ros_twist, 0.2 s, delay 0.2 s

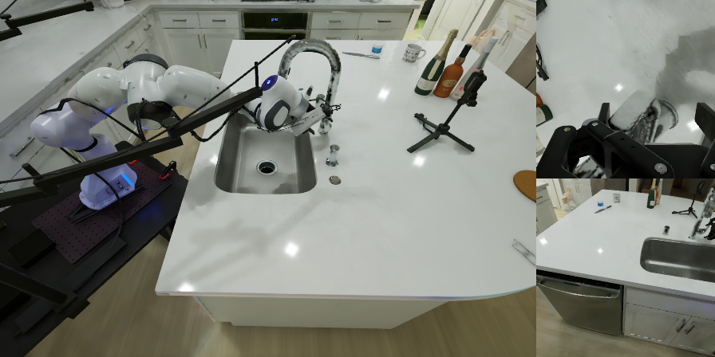R 627 -640 75, 57 -44 -69, -39 60 -70, 88. Camera -209 -915 705, 55 37 -75, 56 -83 0

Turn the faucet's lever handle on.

twist: {linear: {x: -0.034, y: 0.051, z: -0.055}, angular: {x: 0.00, y: 0.00, z: 0.00}}
gripper: {position: 0.088}
